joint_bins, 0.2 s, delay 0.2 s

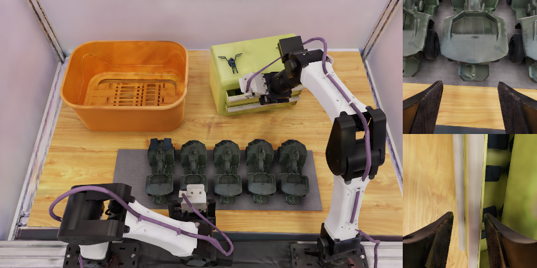R joints 13 115 102 -55 -22 -88, 457 -172 135, 25 43 -87, 92 19 35, 36. L joints -94 100 50 -53 -65 -104, 124 60 62, 91 4 -41, 4 -100 -1, 66. Camera -183 21 969, 51 2 -86, 1 -100 -1

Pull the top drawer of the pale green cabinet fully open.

128 123 121 132 128 129 108 128 128 128 128 128 128 202
